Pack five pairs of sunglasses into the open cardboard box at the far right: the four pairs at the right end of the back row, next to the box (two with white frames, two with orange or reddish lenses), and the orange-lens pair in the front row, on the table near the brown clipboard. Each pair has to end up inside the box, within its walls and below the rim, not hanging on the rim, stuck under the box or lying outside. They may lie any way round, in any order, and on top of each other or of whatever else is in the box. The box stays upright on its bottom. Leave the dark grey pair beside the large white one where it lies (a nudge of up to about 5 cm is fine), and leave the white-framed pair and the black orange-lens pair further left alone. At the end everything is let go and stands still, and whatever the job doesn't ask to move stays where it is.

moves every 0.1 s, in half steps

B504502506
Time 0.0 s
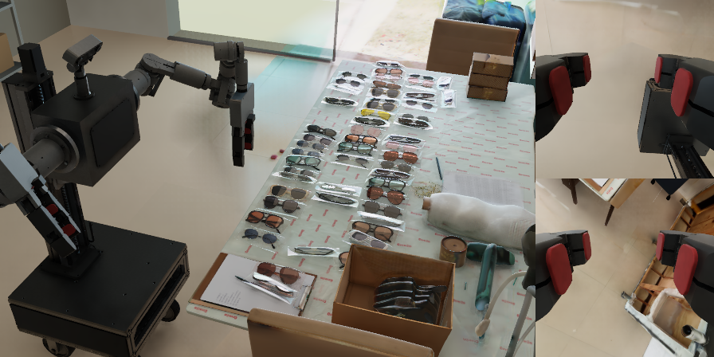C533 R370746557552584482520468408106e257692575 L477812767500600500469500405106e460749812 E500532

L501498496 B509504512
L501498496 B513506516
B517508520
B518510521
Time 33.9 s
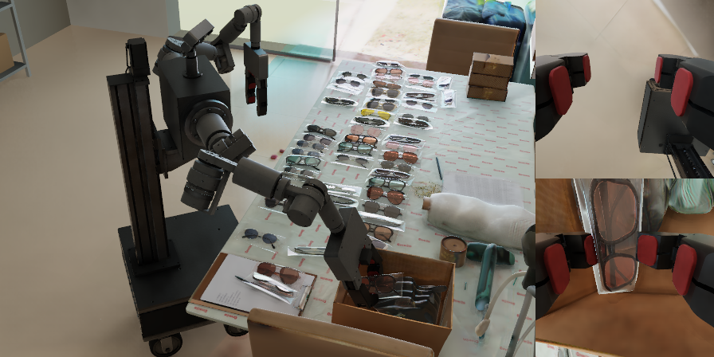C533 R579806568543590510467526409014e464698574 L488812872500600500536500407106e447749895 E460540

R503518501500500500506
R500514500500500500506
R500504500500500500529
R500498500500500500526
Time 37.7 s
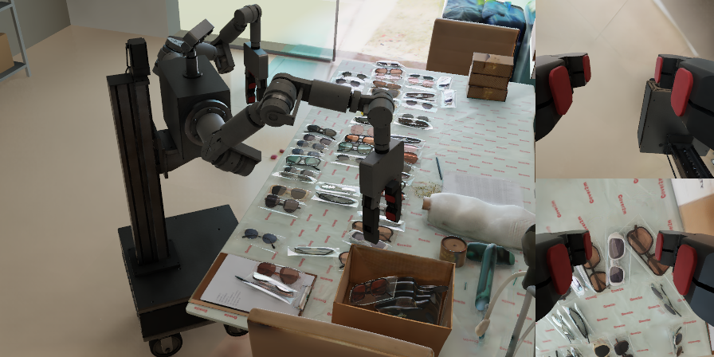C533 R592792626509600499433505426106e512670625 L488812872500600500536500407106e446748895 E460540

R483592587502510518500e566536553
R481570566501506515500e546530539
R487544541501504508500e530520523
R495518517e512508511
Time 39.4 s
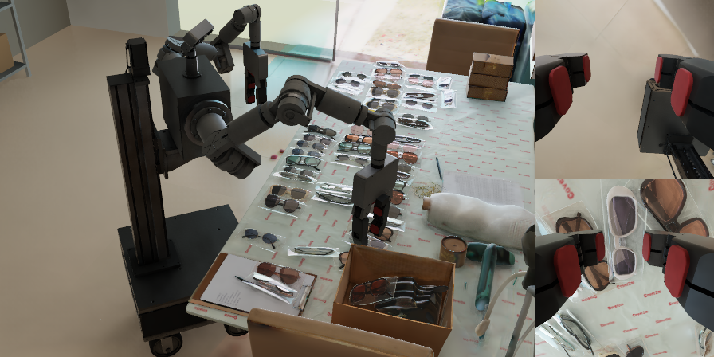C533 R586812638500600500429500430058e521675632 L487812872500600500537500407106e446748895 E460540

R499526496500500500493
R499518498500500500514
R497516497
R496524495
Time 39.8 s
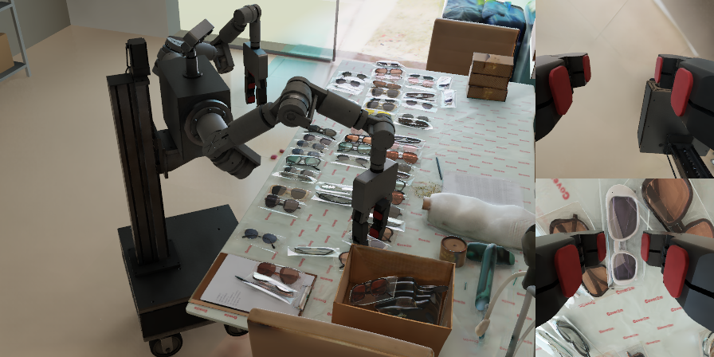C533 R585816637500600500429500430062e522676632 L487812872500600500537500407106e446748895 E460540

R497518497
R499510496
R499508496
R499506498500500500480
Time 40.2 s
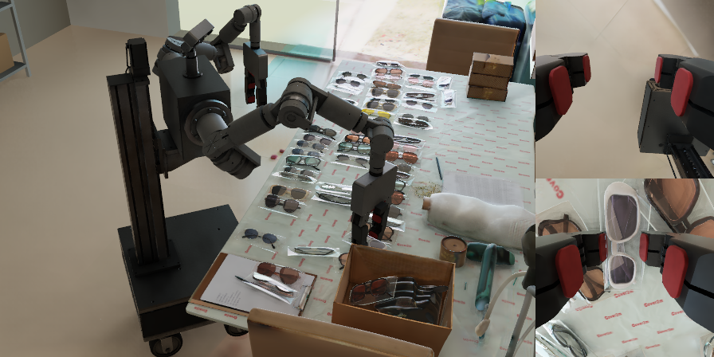C533 R585818637500600500429500430058e522676631 L487812872500600500537500407106e446748895 E460540

R500504500500500500484
R500502500500500500478
R500500500500500500466
R500500500500500500490
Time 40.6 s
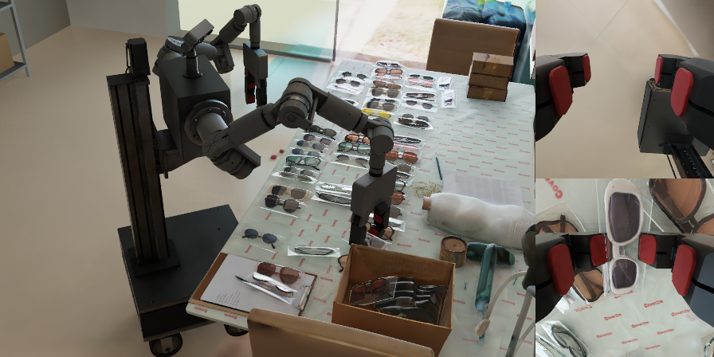C533 R585818637500600500429500430013e523676631 L487812872500600500537500407106e446748895 E460540

R500500500500500500507
hold
R500502500500500500493
hold
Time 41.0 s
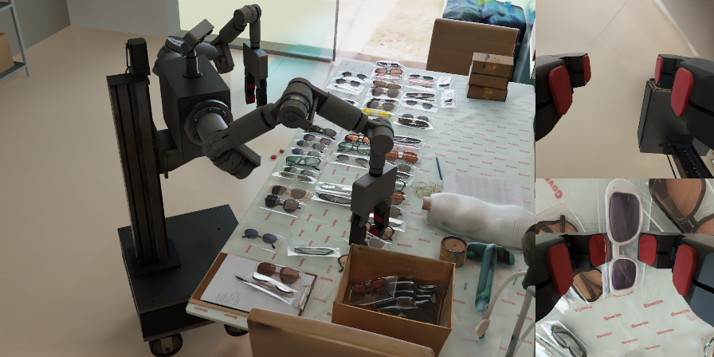C533 R585819637500600500429500430016e523676631 L487812872500600500537500407106e446748895 E460540

R500500500500500500509
R500500500500500500495
hold
hold
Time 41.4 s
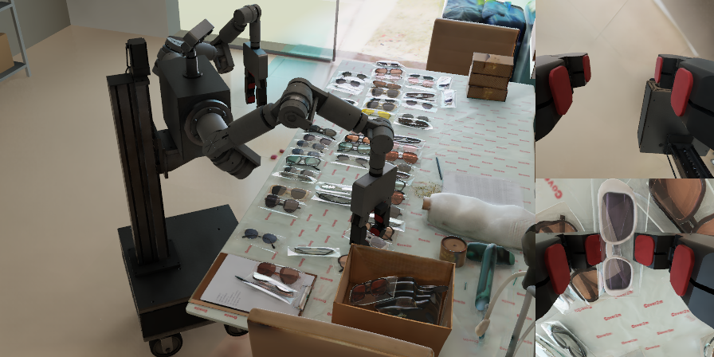C533 R585819637500600500429500430017e523676631 L487812872500600500537500407106e446748895 E460540

R500500500500500500510
hold
hold
R500500500500500500507
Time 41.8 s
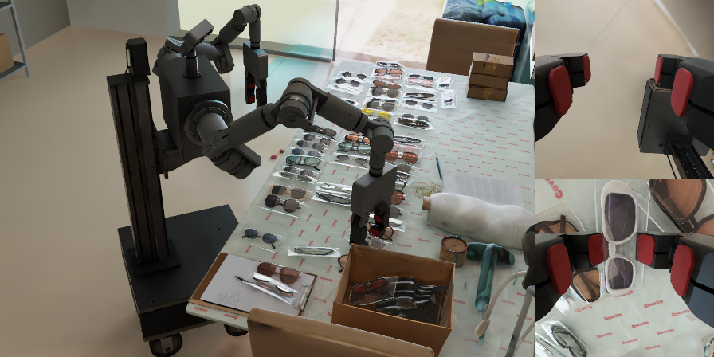C533 R585819637500600500429500430020e523676631 L487812872500600500537500407106e446748895 E460540

hold
hold
hold
R500502500500500500509
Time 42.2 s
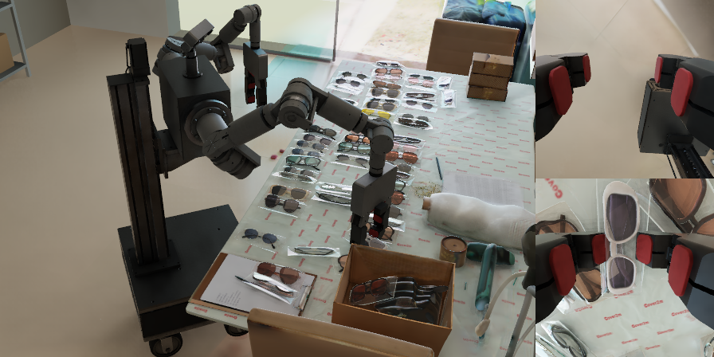C533 R585819637500600500429500430021e523676631 L487812872500600500537500407106e446748895 E460540

hold
hold
R500500500500500500506
hold
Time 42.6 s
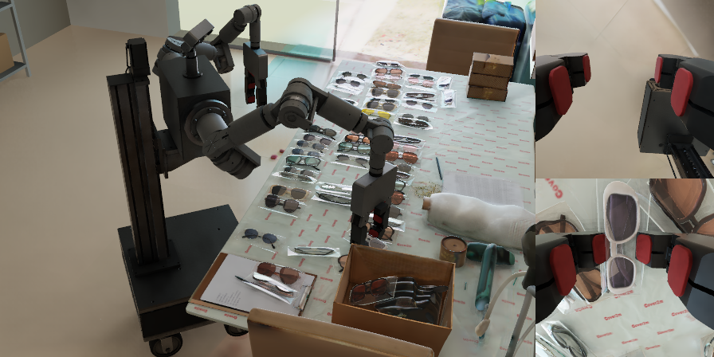C533 R585819637500600500429500430020e523676631 L487812872500600500537500407106e446748895 E460540

hold
hold
R500500500500500500508
hold
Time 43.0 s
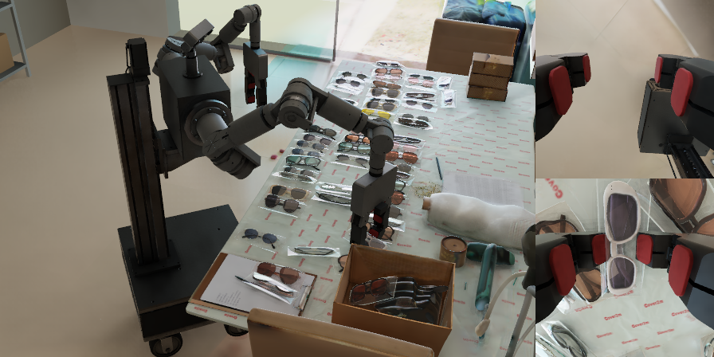C533 R585819637500600500429500430018e523676631 L487812872500600500537500407106e446748895 E460540

hold
R500500500500500500505
R500500500500500500509
hold
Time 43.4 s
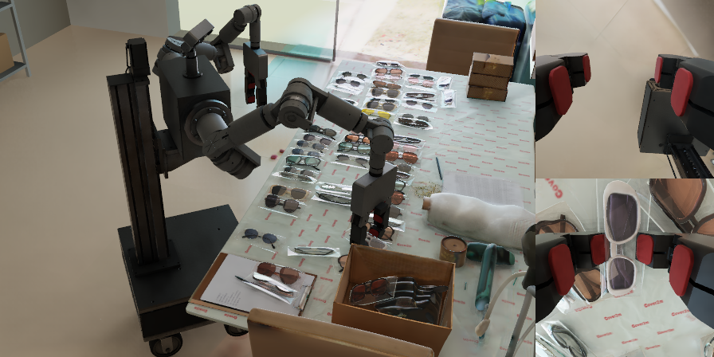C533 R585819637500600500429500430015e523676631 L487812872500600500537500407106e446748895 E460540

hold
R500502500500500500508
hold
hold
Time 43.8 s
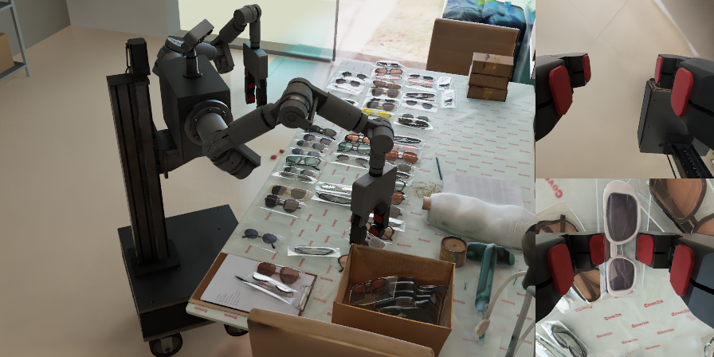C533 R585819637500600500429500430013e523676631 L487812872500600500537500407106e446748895 E460540

R500500500500500500505
R500500500500500500508
hold
hold
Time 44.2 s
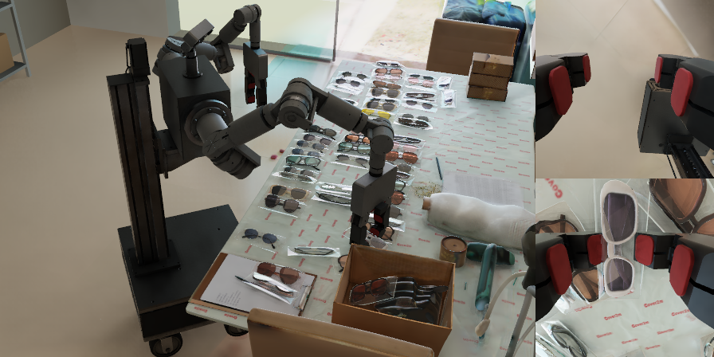C533 R585819637500600500429500430015e523676631 L487812872500600500537500407106e446748895 E460540

R500500500500500500508
hold
hold
R500492500500500500506
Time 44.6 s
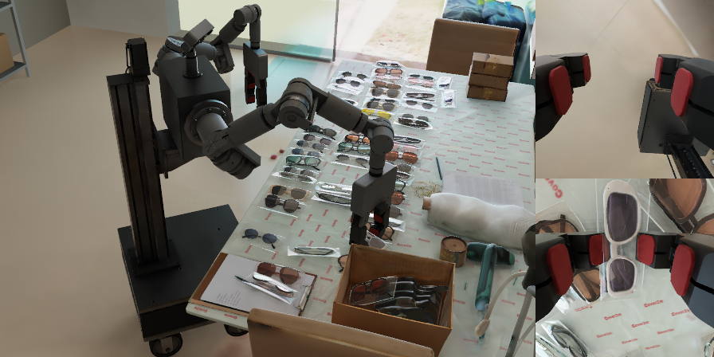C533 R585818637500600500429500430018e522676631 L487812872500600500537500407106e446748895 E460540

R500484500
R500470500
R500458500
R500438500500500500509
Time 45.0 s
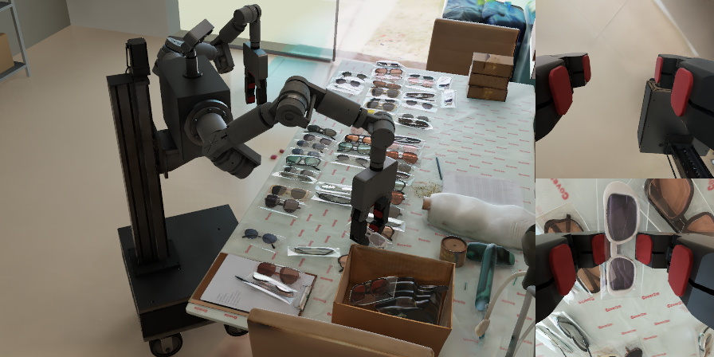C533 R584811637500600500429500430020e520674631 L487812872500600500537500407106e446748895 E460540

R500424500
R500424500490490497500
R498430501482482496506
R501430502479478495500
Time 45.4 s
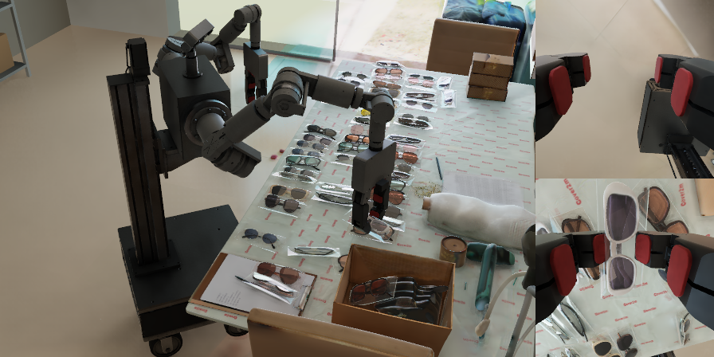C533 R584796636502600492434495425020e515670637 L488812872500600500536500407106e446748895 E460540

R503430501481478494500
R500442500481478494500
R500452500478478493510
R500474500486488497500
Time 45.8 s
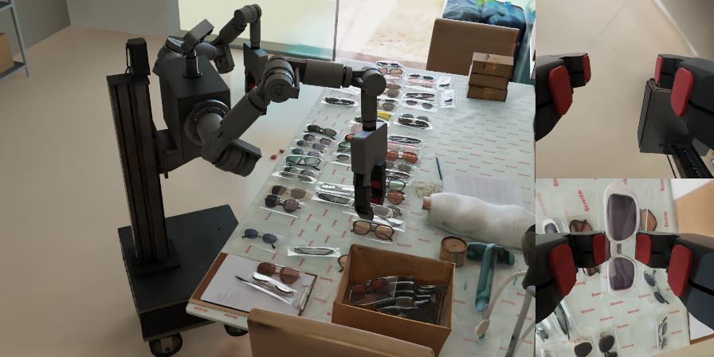C533 R584785637508597479446487417018e508665645 L488812872500600500536500407106e446748895 E460540

R502492499
R499502498500500500506
hold
R500500500500500500495
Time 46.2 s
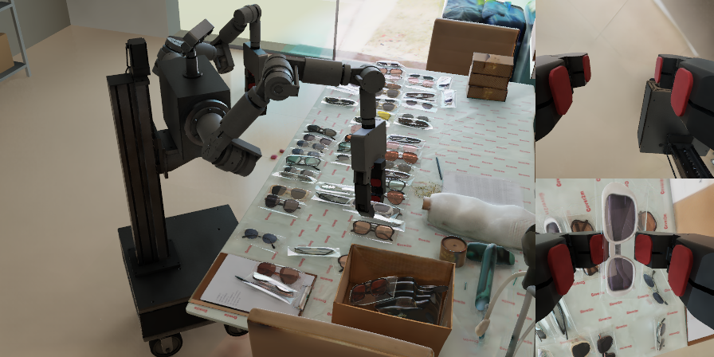C533 R585784637509597478447486416018e508665646 L487812872500600500537500407106e446748895 E460540

hold
R500500500500500500510
hold
hold
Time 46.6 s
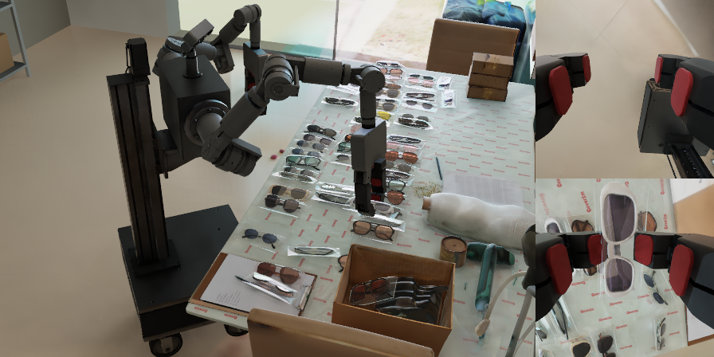C533 R585784637509597478447486416013e508665646 L487812872500600500537500407106e446748895 E460540

R500500500500500500507
R505490473497498497500e493496487
R520462402493494492495e474488458
R530430315485488486500e453480423
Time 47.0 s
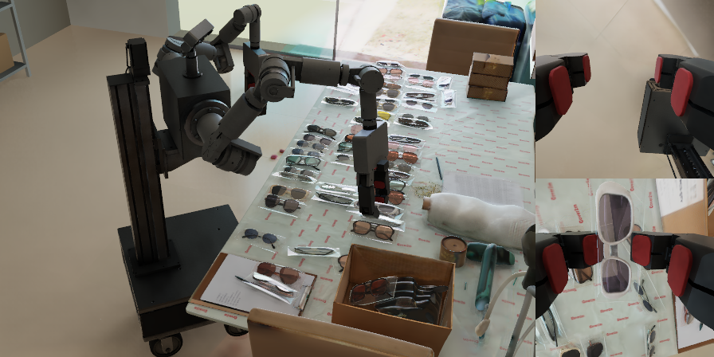C533 R587779623513596475450484415016e504664640 L487812872500600500537500407106e446748895 E460540

R518416252478482485510e433482394
R490424228475480490500e419492378
R466448236475478496500e418506376
R451478273479478501507e424518387
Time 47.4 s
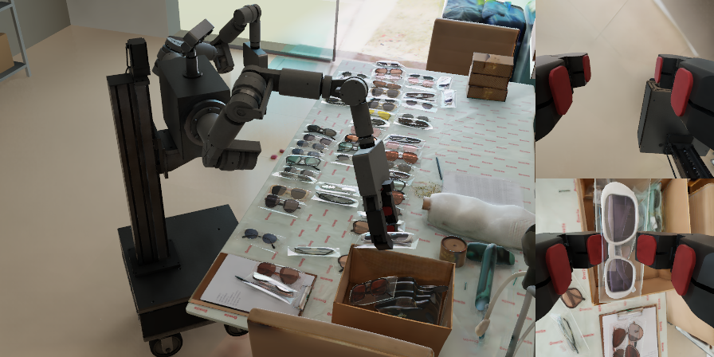C533 R584765569523589461462471412019e490662618 L487812872500600500537500407106e446748895 E460540

R453500332484480503500e439524411
R470508404491486503495e462518446
R489506464496494501500e486510478
R500502494500500500509
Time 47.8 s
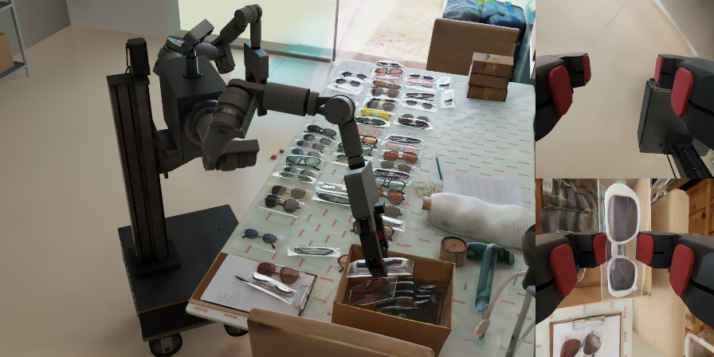C533 R577766550524587457469465412020e482665606 L488812872500600500536500407106e447748895 E460540

hold
hold
R500500500500500500507
hold
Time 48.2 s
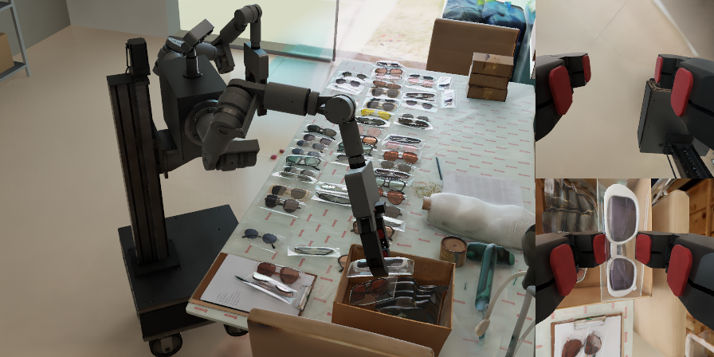C533 R577766550525587457469465412023e482665607 L488812872500600500536500407106e447748895 E460540

hold
hold
R500500500500500500510
hold
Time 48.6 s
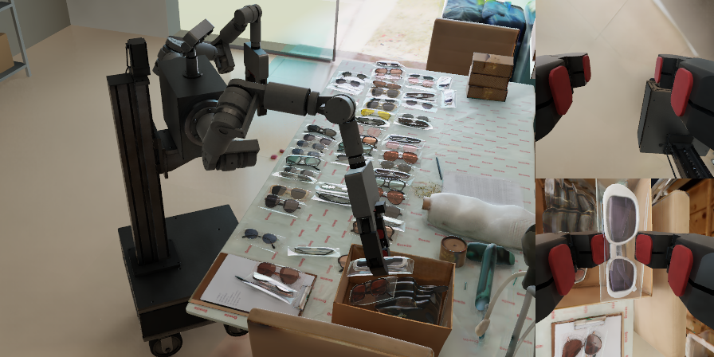C533 R577766550525587457469465411016e482665607 L488812872500600500536500407106e447748895 E460540

hold
R500502500500500500508
hold
hold
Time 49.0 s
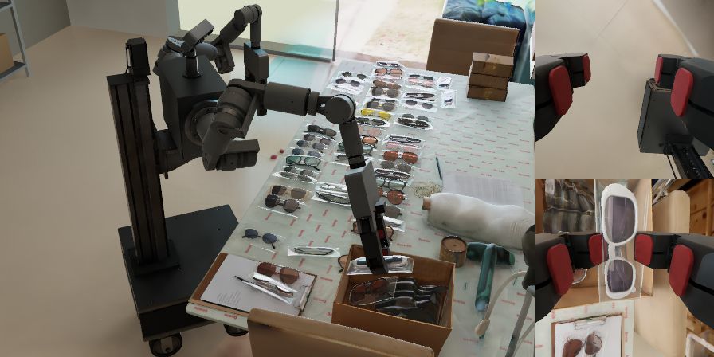C533 R578766550525587457469466411012e482665607 L488812872500600500536500407106e447748895 E460540

R500500500500500500505
hold
R500500500500500500495
hold
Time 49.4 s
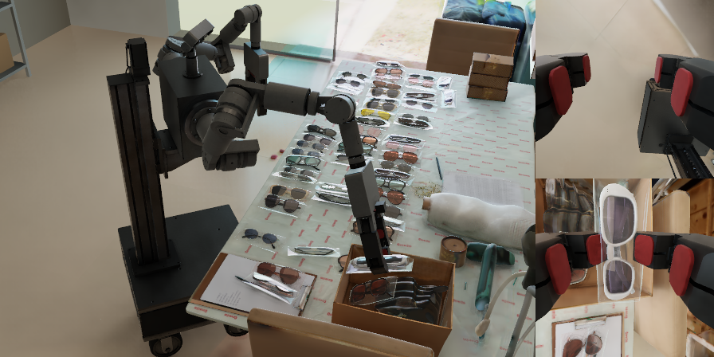C533 R578766550525587458469466411015e482665607 L488812872500600500536500407106e447748895 E460540

R500502500500500500509
R500500500500500500495
hold
R500500500500500500505
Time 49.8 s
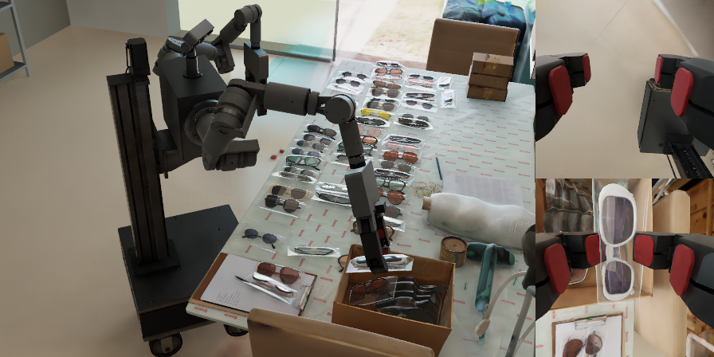C533 R578766550525587458469466411017e482665607 L488812872500600500536500407106e447748895 E460540

hold
R500502500500500500495
hold
R500500500500500500509
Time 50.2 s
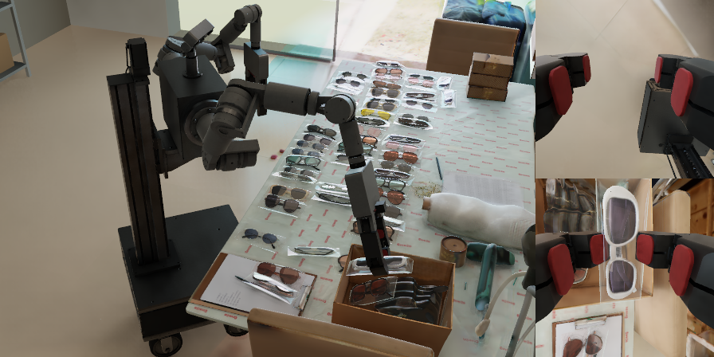C533 R578766550525587458469466411021e482665607 L488812872500600500536500407106e447748895 E460540

hold
hold
R500502500500500500505
hold
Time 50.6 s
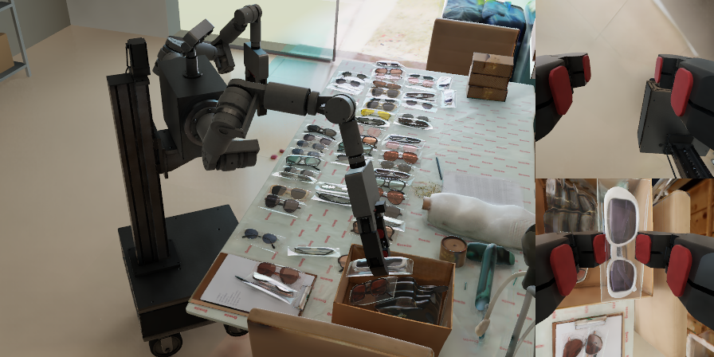C533 R578766550525587458469466411021e482665607 L488812872500600500536500407106e447748895 E460540

hold
hold
R500500500500500500510
hold
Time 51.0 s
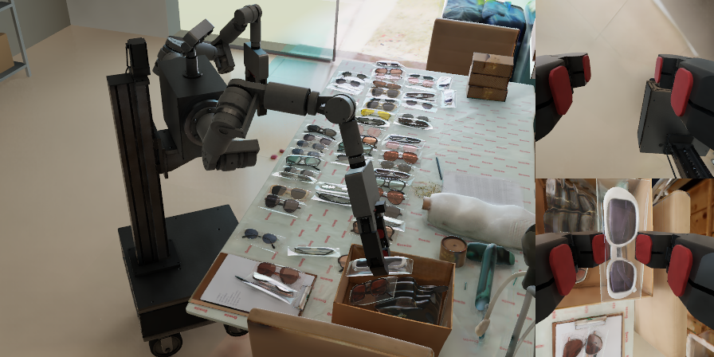C533 R578766550525587458469466411017e482665607 L488812872500600500536500407106e447748895 E460540

hold
R500500500500500500507
hold
R500500500500500500495
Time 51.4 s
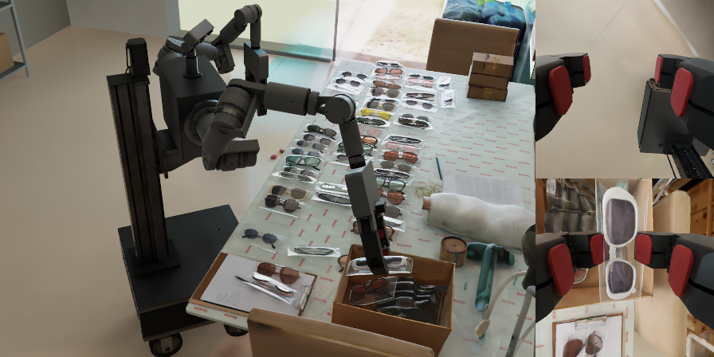C533 R578766550525587458469466411014e482665607 L488812872500600500536500407106e447748895 E460540

hold
R500500500500500500510
hold
hold
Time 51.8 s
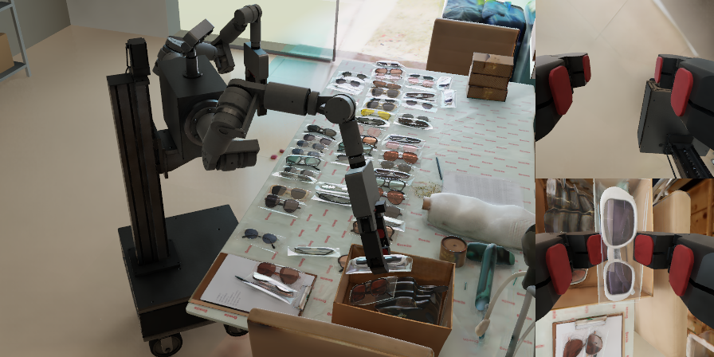C533 R578766551525587458469466411014e482665607 L488812872500600500536500407106e447748895 E460540

R500502500500500500508
hold
R500500500500500500495
hold
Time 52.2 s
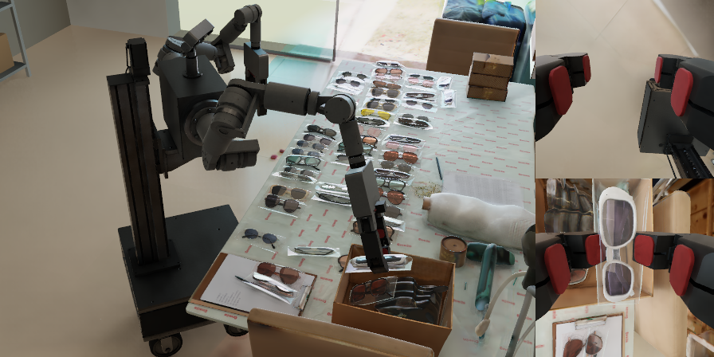C533 R578766551525587458469466411016e482665607 L488812872500600500536500407106e447748895 E460540

R500502500500500500510
hold
hold
R500500500500500500507
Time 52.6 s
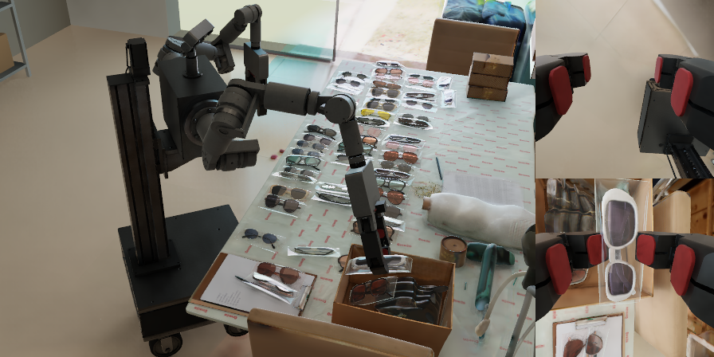C533 R578766551525587458469466411020e482665607 L488812872500600500536500407106e447748895 E460540

hold
R500500500500500500495
hold
R500500500500500500510
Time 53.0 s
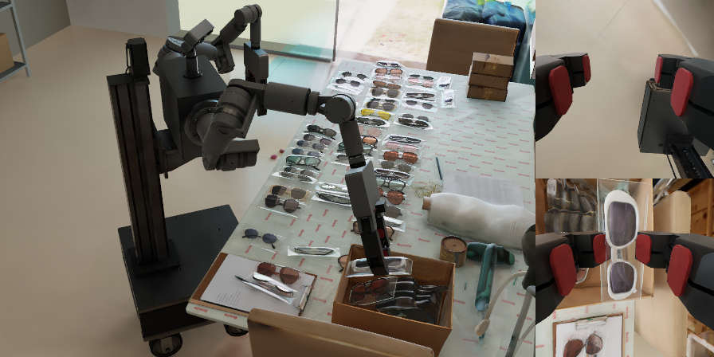C533 R578766551525587458469466411022e482665607 L488812872500600500536500407106e447748895 E460540

hold
hold
R500516494500500500507e499502496
R499558479496500499500e505508490
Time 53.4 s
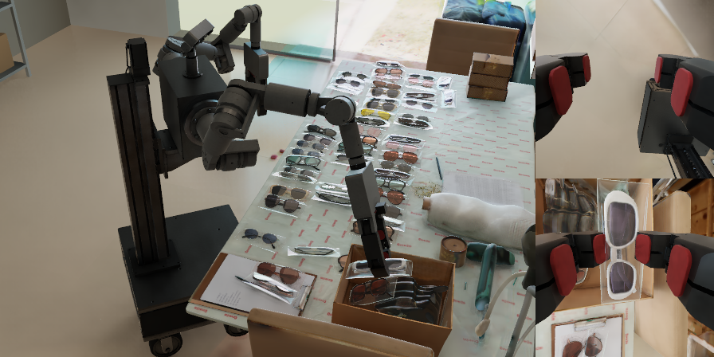C533 R578769549525587457469465412020e482666606 L488812872500600500536500407106e447748895 E460540

R494608472e512512485
R486640479e519516482
R478648497500498500510e520518480
R476632517504496501500e517516483
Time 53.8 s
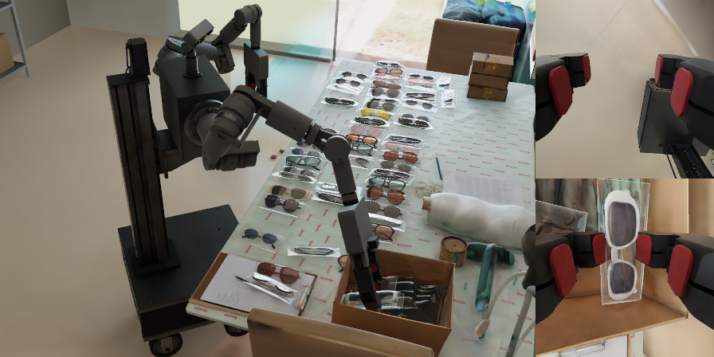C533 R574797547525587457469465412017e485669603 L488812872500600500536500407106e447748895 E460540

R482586521504496501500e511510490
R495534508502498499507e502504495
R499506503
R500500500500500500495
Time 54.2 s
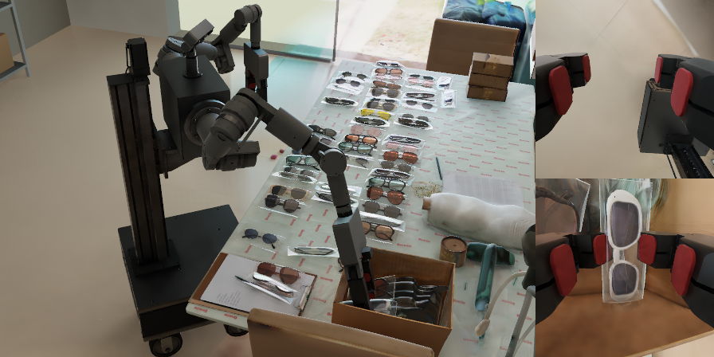C533 R572804548525587458471465411017e487670601 L488812872500600500536500407106e447748895 E460540

hold
R500502500500500500509
hold
hold
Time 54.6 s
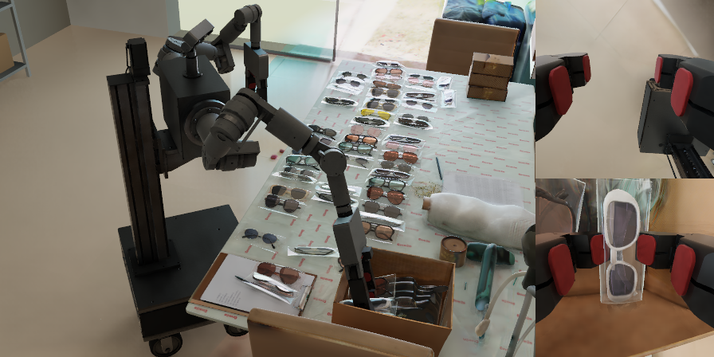C533 R573804548525587458471465411015e487670601 L488812872500600500536500407106e447748895 E460540

R500500500500500500507
hold
hold
R500500500500500500505
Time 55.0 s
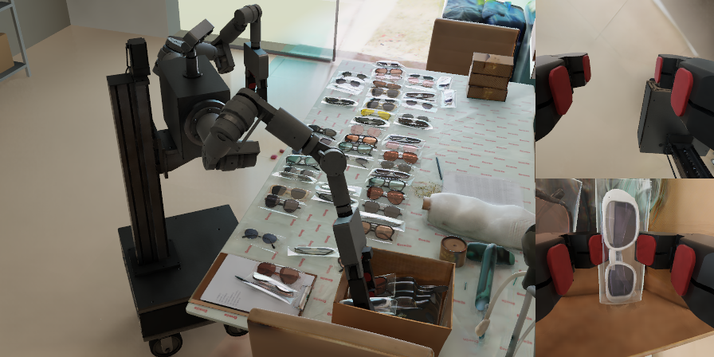C533 R573804548525587458471465411017e487670601 L488812872500600500536500407106e447748895 E460540

hold
hold
hold
R500502500500500500509
